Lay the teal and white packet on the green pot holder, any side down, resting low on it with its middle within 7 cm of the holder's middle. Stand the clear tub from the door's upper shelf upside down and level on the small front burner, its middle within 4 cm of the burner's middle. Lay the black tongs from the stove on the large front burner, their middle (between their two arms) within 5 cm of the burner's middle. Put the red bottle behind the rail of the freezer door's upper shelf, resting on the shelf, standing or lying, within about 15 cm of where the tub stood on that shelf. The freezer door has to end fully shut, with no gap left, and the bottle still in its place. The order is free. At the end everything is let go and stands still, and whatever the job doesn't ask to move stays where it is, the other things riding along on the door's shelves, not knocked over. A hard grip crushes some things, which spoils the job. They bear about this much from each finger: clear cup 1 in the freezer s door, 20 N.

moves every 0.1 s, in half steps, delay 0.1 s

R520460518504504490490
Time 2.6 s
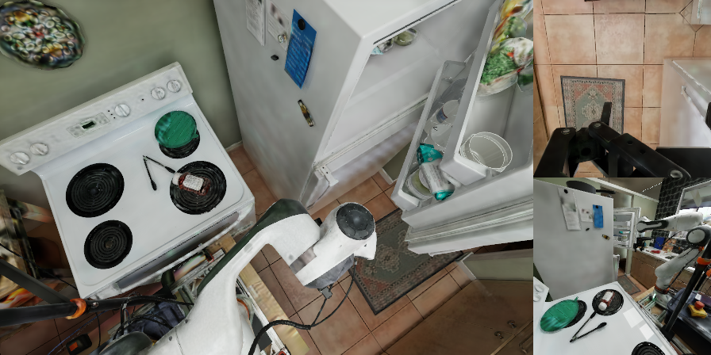C570 R543701266503600495449506586087e446641196

R542422535508510480490
R559384551510514470482
R569364557510516466490
R577358559508518464481
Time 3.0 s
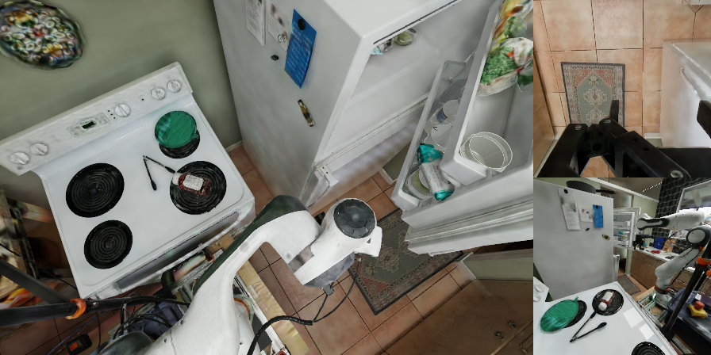C570 R548689272514599501453506588066e447641198

R581360559508520464490
R585362559508520464481
R587362559508520464490
R587360559510520464480
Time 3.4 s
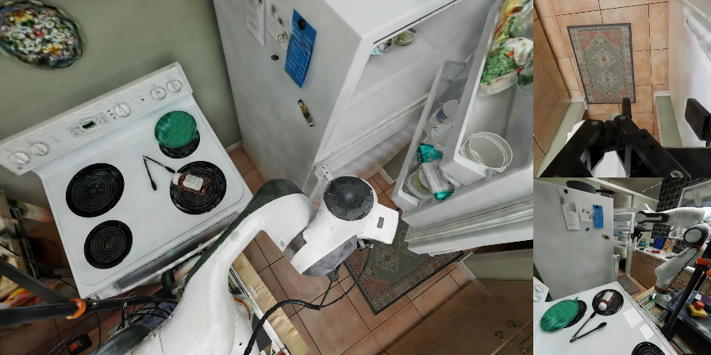C570 R557672280530595505461508592051e448639201

R585360559510520466489
R585358561510520466481
R585358561510520466491
R587356563510520464490
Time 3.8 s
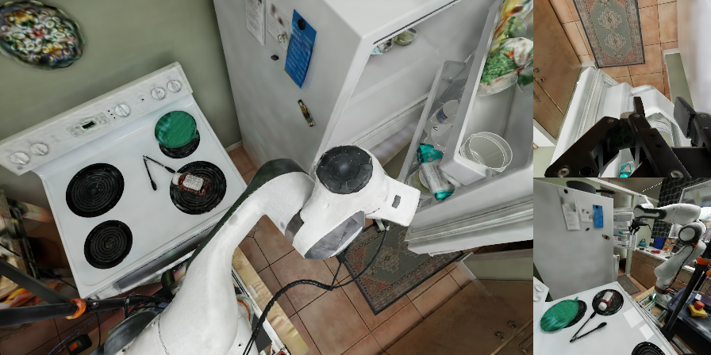C570 R567652288547588507470508595031e453638207

R587356563510520464500
R587356563512520466500
R587354563512518466500
R587354563514518466500
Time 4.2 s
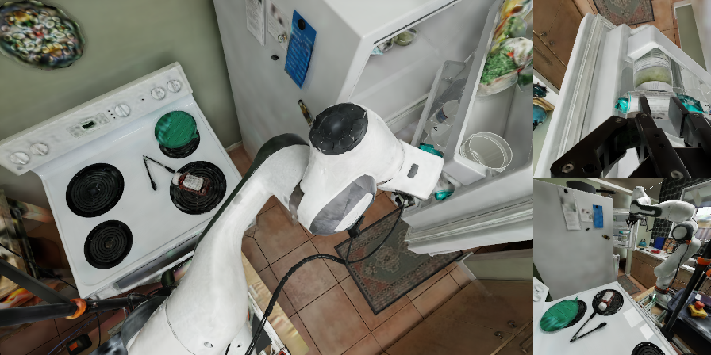C570 R577633296563577507480507598025e461636214

R587352563514518466500
R587352565516518466500
R587354565516518466500
R567396545512514478500
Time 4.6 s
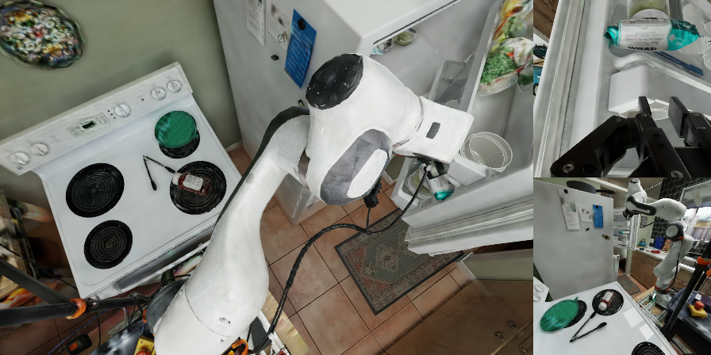C570 R588610307579561506490504599025e473636223

R548438527510510490500
R530468508508506498500
R516480500504504500500
R506484498
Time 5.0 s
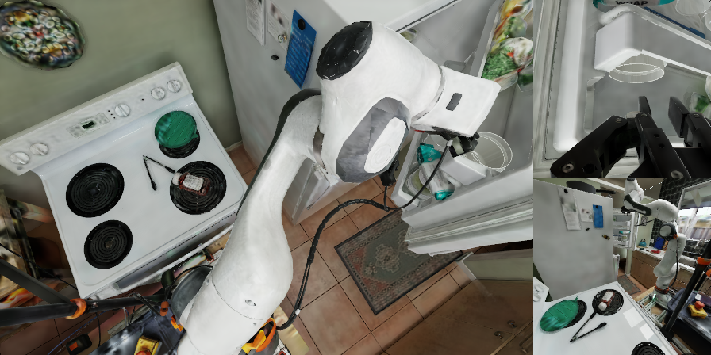C570 R594604310582557506493501600025e482637229

R502488498
R502492500
R502496500
hold
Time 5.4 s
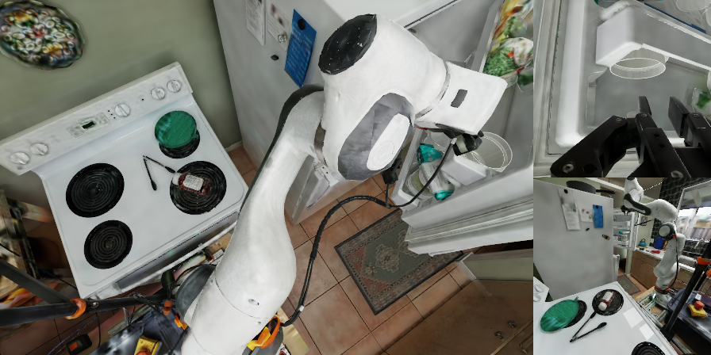C570 R594602310582558505494501600025e484638230

hold
hold
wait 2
R520516500500504500500
R542532503500508500500
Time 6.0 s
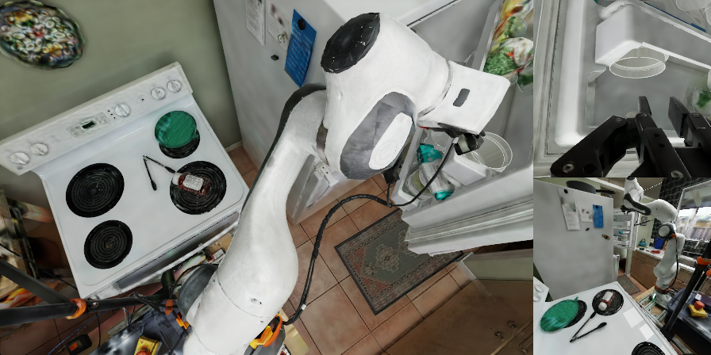C570 R595602310582558505494500600025e485638230

R562546505500512500494
R574554507500512500494
R578554509500512500493
R576548511502510498500
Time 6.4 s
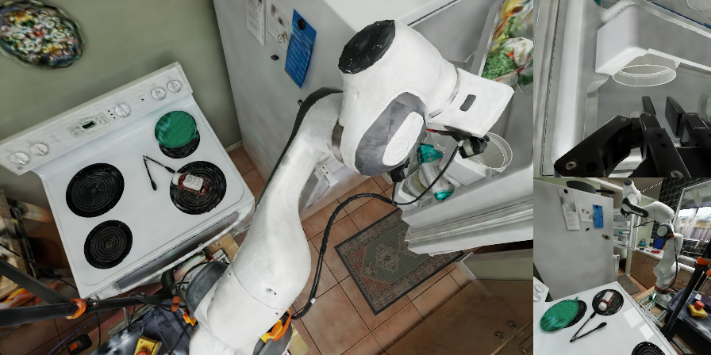C570 R604610310581558498501502600019e489639232

R556530511502506498500
R548524511
R540518509504502498500
R538516506
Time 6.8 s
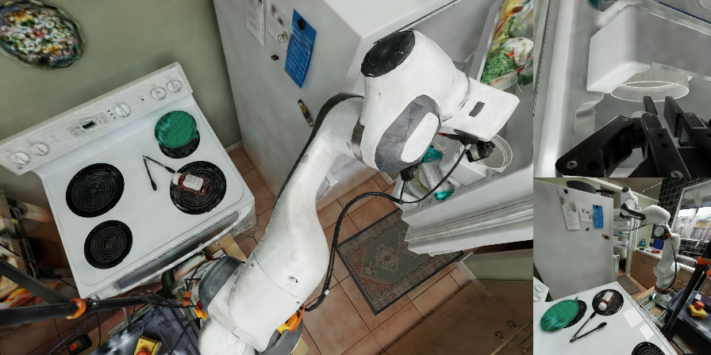C570 R611616310581559495505502600017e494641234

R532512504
R530510504
R526510502
R524510502
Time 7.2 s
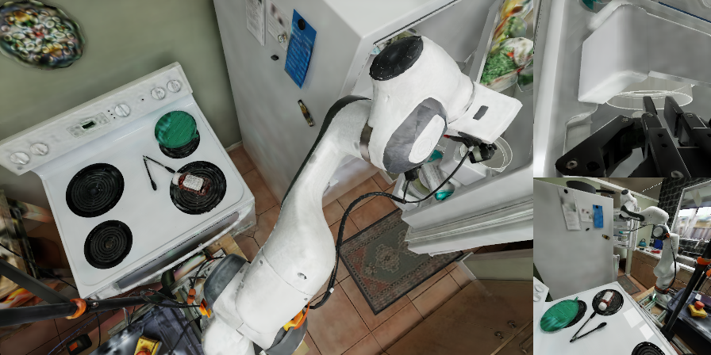C570 R615619311580559495506501600017e496642235

R522510500
R522512498
R518510498
R516510496
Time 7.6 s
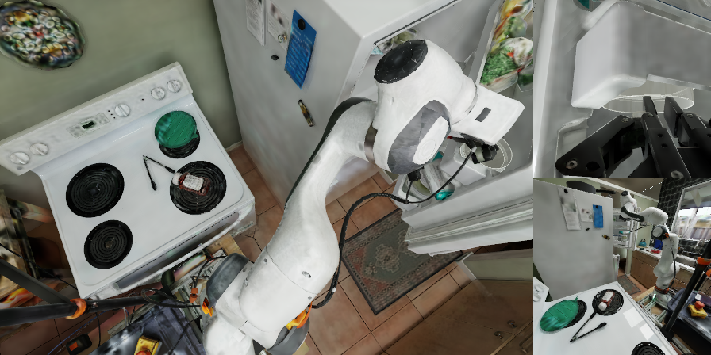C570 R617620311580559495506500600017e497642235

R516512496
R512510496
R510508496
R508504496500500496540
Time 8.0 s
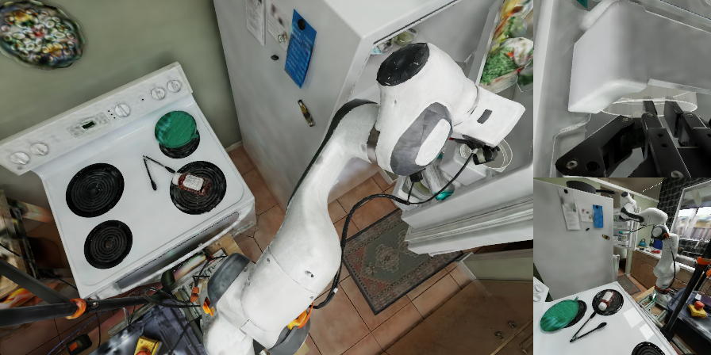C570 R618621311581559495506500600017e497642235

R506504496500500496540
R506502496500500496540
R504502494498500496540
R500500494498500498540
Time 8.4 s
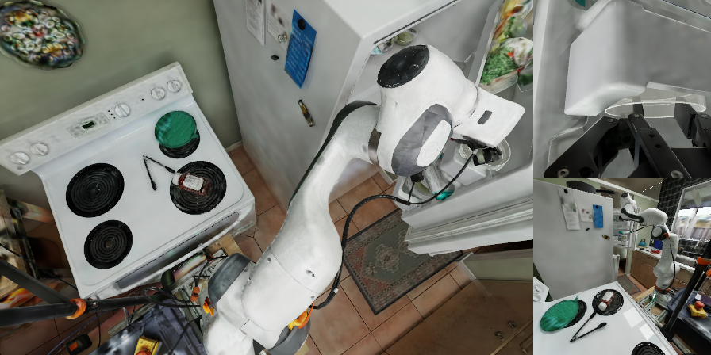C570 R619622312581558495506500600041e497642235

R496498494498500498540
R494498494500500500537
R496498496500500500536
R498500498500500500536
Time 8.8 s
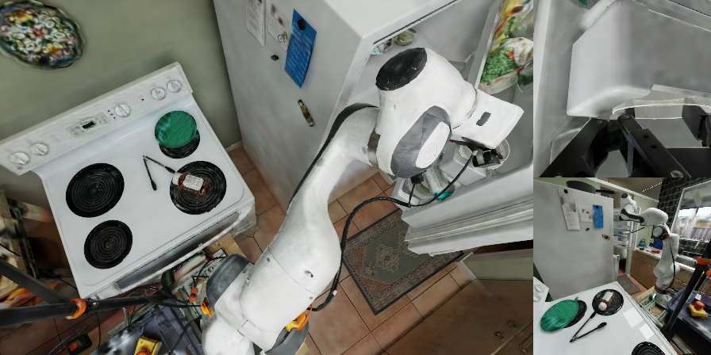C570 R619622311582558495506501600051e497642234

R500500500500500500536
R502502502502500500536
R502500502502500500536
R502500502500498502536
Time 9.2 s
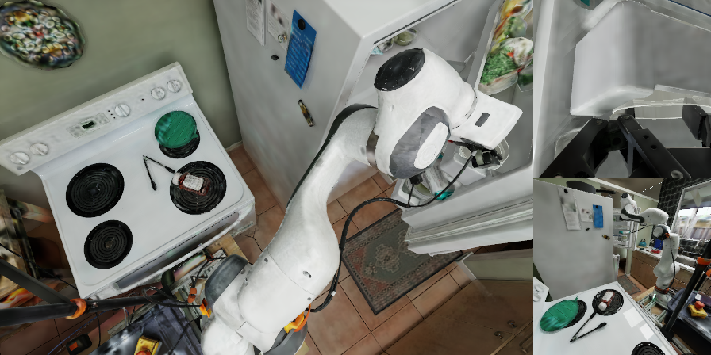C570 R619622311582557495506500600051e496642234

R500500502500498502536
R500500502500498502536
R500500502500498502536
R500500502500498502536
R502476506500498494536
R504452508500498486536
R502432510498500480536
R498418512496502476536
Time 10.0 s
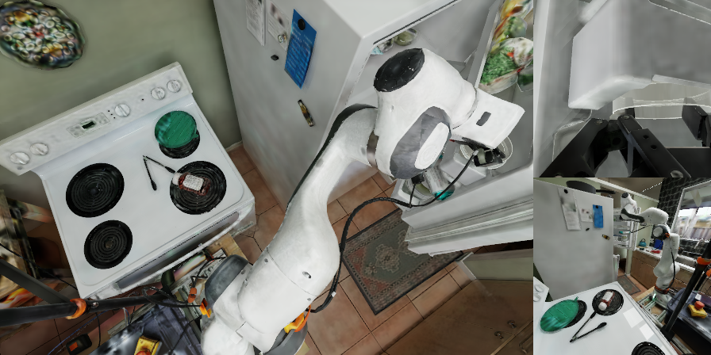C570 R619619311583555496506500600051e496642234

R490416518496504476536
R488418522498504478536
R494446518500504486536
R502472512502506492536
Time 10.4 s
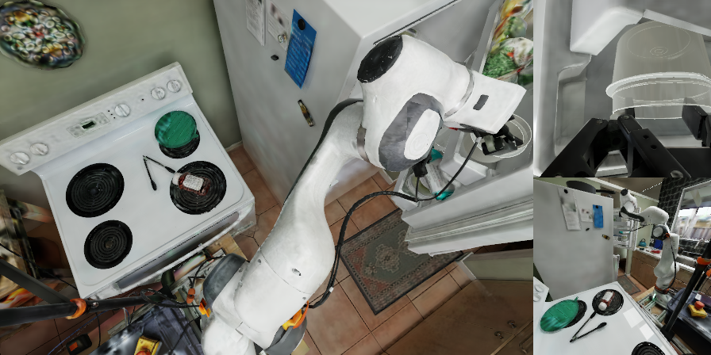C570 R616606313590544495505501600051e496642236

R508490506502506496536
R510496504502506498536
R508498502502504500536
R506496502502504500536
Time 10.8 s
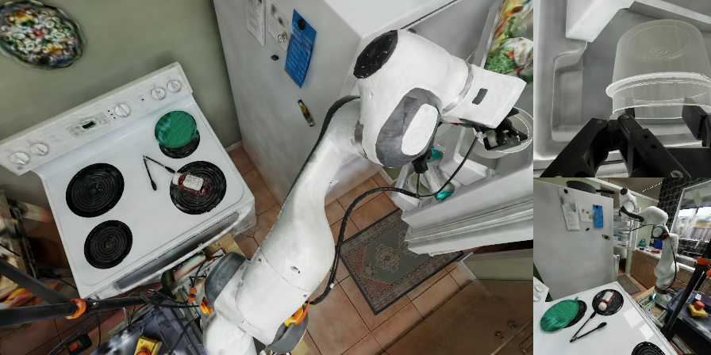C570 R617605313590543494506501600051e497643237

R504498504502504500536
R502498504500502500536
R502500504500502500536
R500500500500500500536
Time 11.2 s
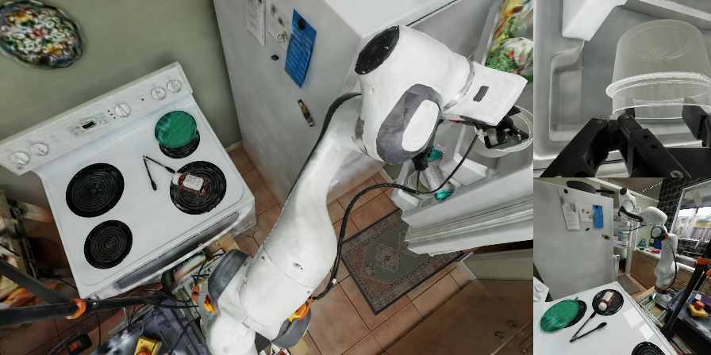C570 R617605314590543493507500600051e498644238

R500498498500500500536
R498498496500500500536
R498500498500500500536
R498502498500500500536
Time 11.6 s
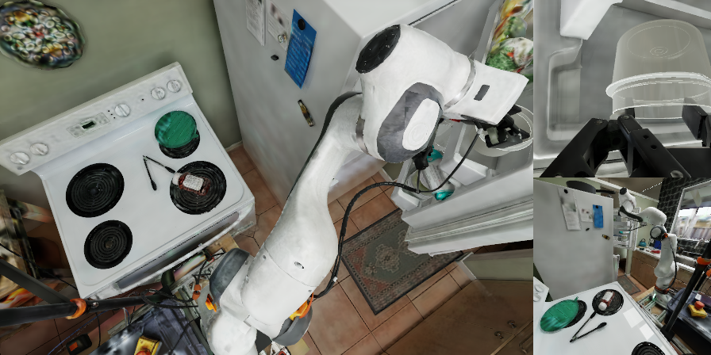C570 R617604314590543493508500600051e498644239

R498502498500500500536
R498502498500500500536
R488494504500498508536
R476486508500496516536
R458476515500488516536
R448470527500478514536
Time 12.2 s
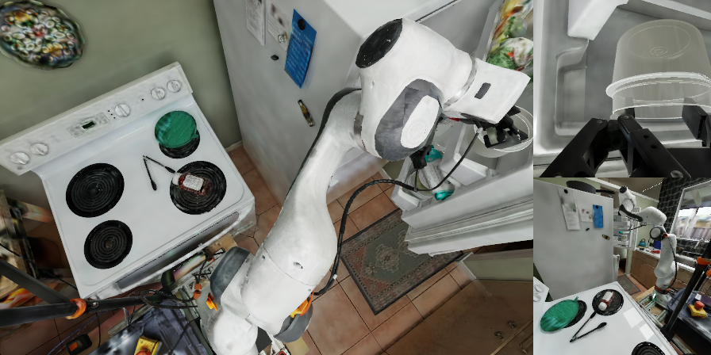C570 R615603313589545492509500600051e499644240

R436474525500470512536
R424478519500464510536
R412484499498460510536
R402490479496460508536
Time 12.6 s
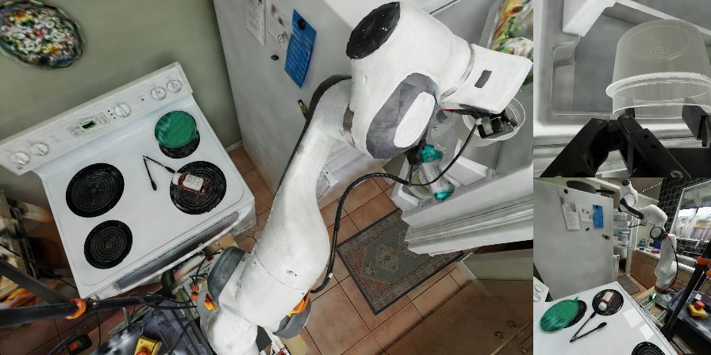C570 R607599317586550505496498600051e496644239

R396508467492462508536
R394526461490466508536
R400550463486470510536
R406566467486472510536
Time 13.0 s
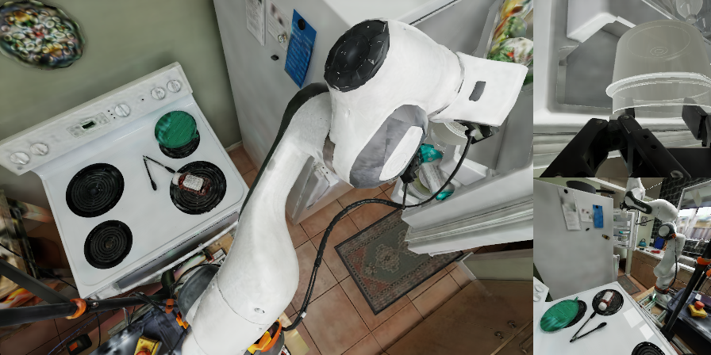C570 R591597315580555523474499596051e481637227

R416582475484474512536
R424590483484474514536
R428596491486476514536
R432596499486476514536
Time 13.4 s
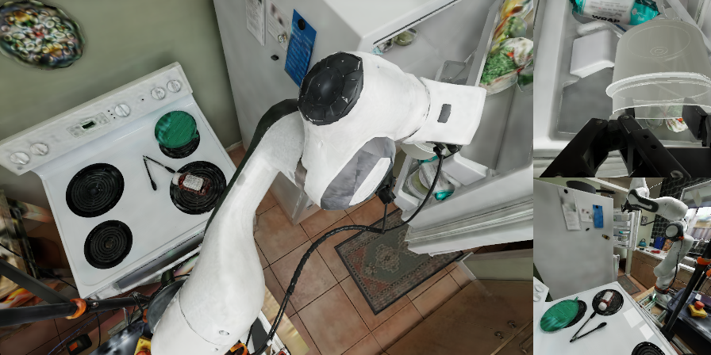C570 R580605313574562527464503593051e470636221

R434594501486476514536
R434592503486474516536
R436588501488476514536
R438584499488478514536
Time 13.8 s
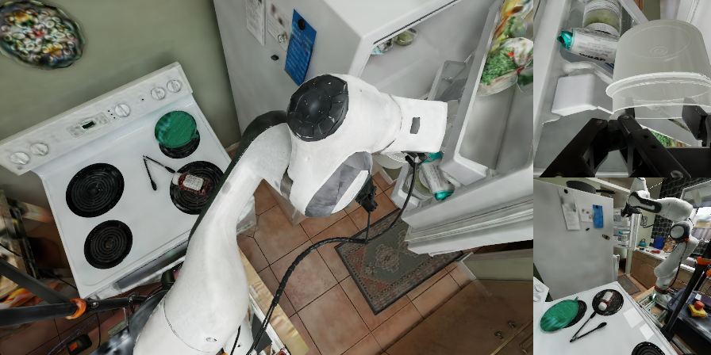C570 R571619314565570530453507588051e463636216

R438582497488478514536
R438580497488478516536
R438578497488478516536
R438578497488480516536
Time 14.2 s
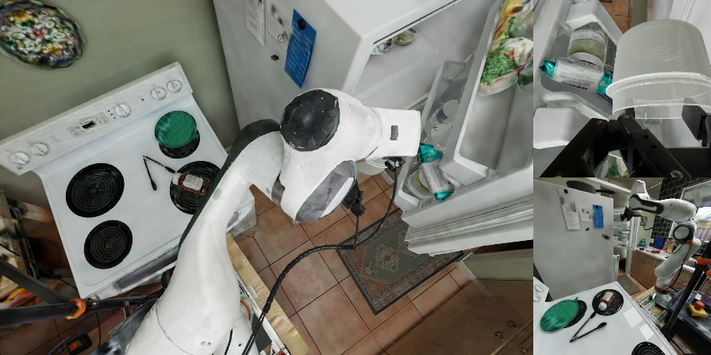C570 R564628315558575531445508583051e459636213

R438578497488480516536
R438578497490480516536
R438576497490480516536
R438576497490480516536
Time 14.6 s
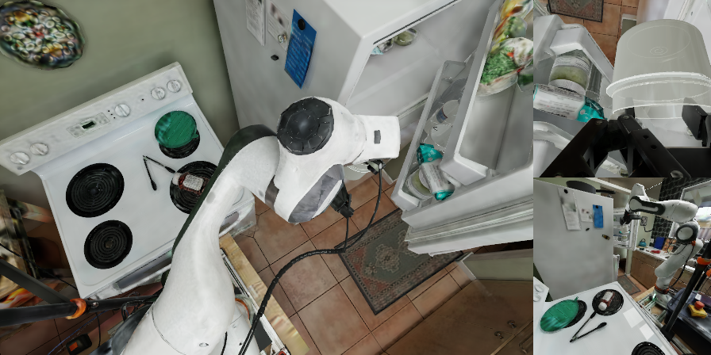C570 R556638316550581530438509578051e457636210

R434580497488478516536
R430582499488478518536
R426586499488478518536
R440568497490482516536
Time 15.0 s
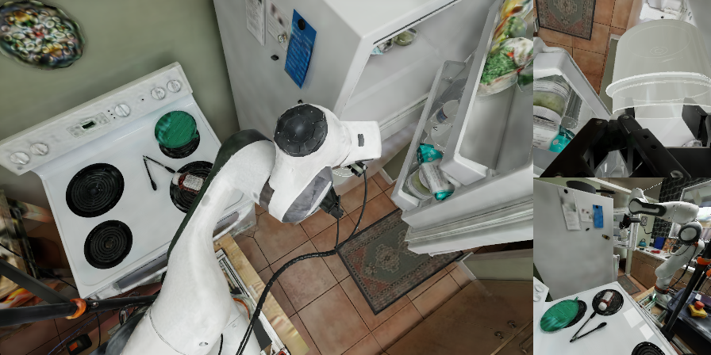C570 R547650317540587529430509571051e456637208

R438568497492484516536
R434568497490484516536
R426574499490482518536
R436562497492486514536
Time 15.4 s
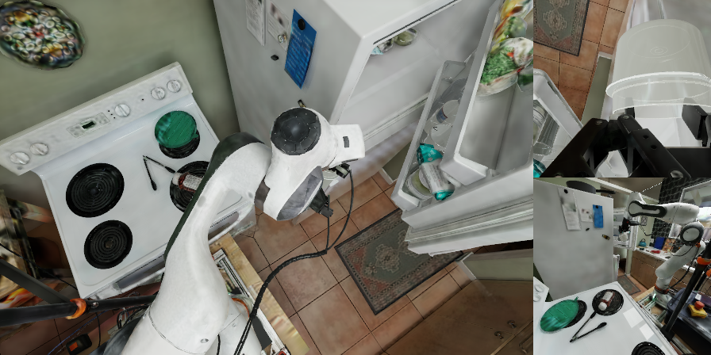C570 R540658318533591526425508566051e455637206

R434562499492486514536
R428564499492488516536
R420570501490486516536
R432560499492488514536
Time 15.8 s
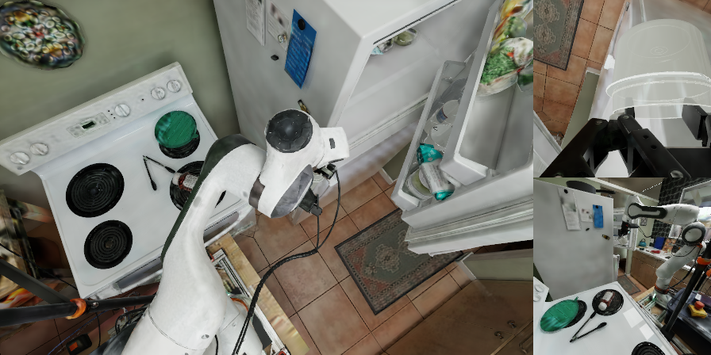C570 R530667319524594523420506560051e454637205

R430560499492490514536
R426560499492492514536
R418564501490492516536
R430554499492494512536
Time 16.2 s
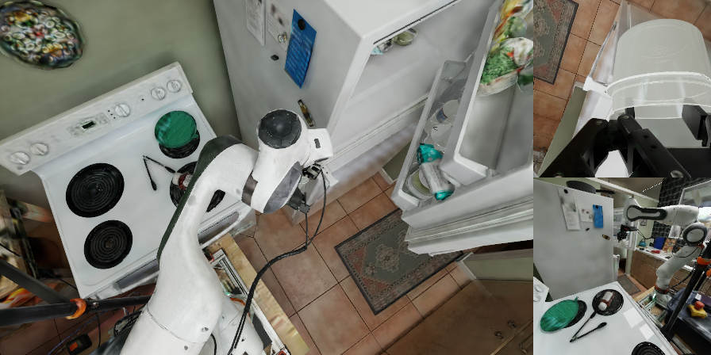C570 R520675320517597519417504556051e454638204

R426554501492496514536
R422554501492498514536
R414558503492500516536
R428550501492502514536
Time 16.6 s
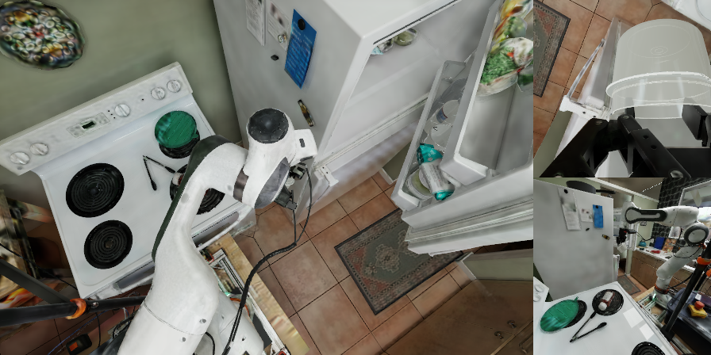C570 R510682321511598514415502553051e454638204

R424550503492502514536
R420550503492504514536
R412554507492504514536
R426546505492506512536
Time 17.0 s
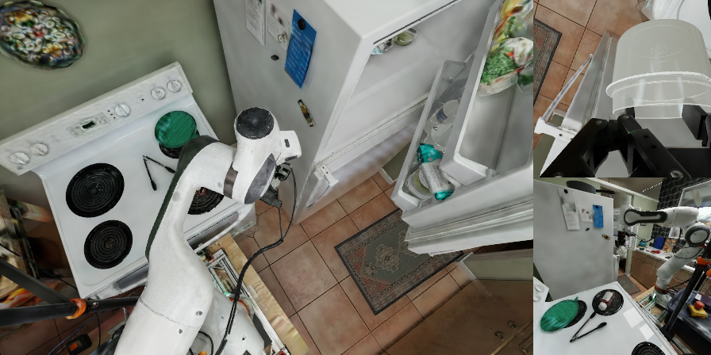C570 R499688322506599510415500552051e453638204

R424546505492506512536
R420548505492508514536
R412552507490508516536
R426544507492508514536
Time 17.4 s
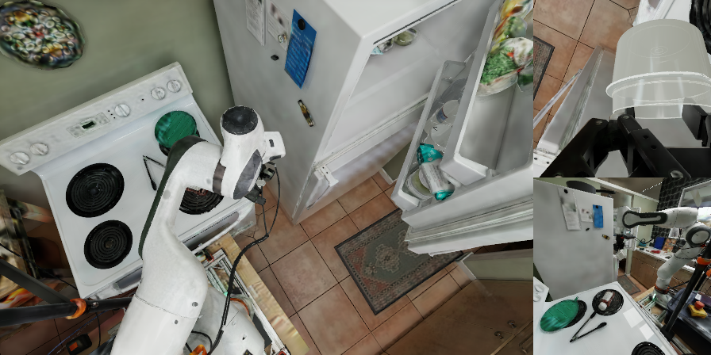C570 R488694323502600506415499553051e453638204

R424542507492508512536
R418542507490510512536
R408544507490512514536
R422538505490512512536
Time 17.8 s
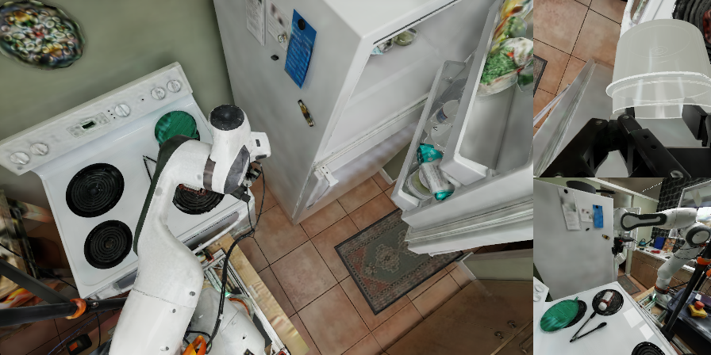C570 R479699324498600502416498555051e453638206

R422538505490512512536
R418538507490512512536
R408540509490512514536
R422534507490512512536
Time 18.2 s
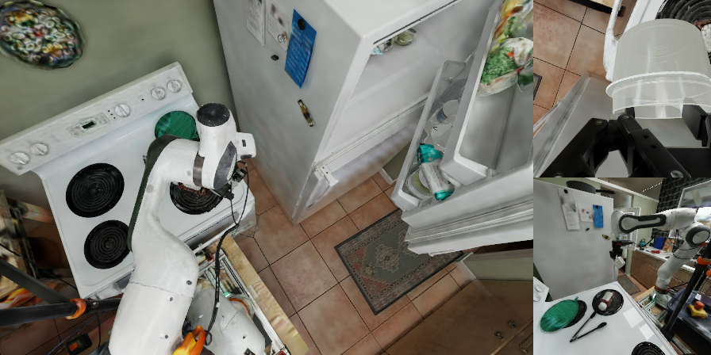C570 R467704325495600498418497558051e454637208

R422534509490512512536
R418534511490512512536
R408536515490514514536
R422528515492512512536
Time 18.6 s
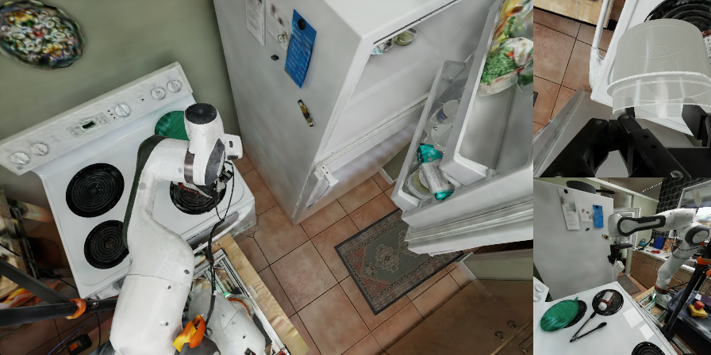C570 R456709325491599493420497560051e455637210

R420528517492512512536
R416530521492512514536
R406534523492514514536
R420530521494512512536
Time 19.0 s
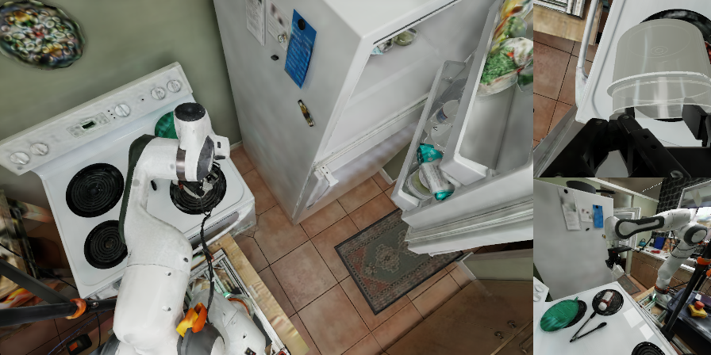C570 R443714326487598488423497564051e456637214

R418530521492512512536
R414530521492514514536
R404532521490514516536
R418528519492512514536
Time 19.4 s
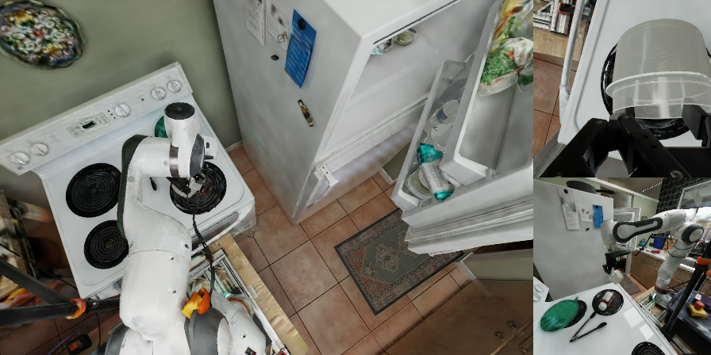C570 R434717327484598485425497566051e458636219

R416528519492512514536
R412530521490514514536
R404532521490514514536
R418528519490512512536
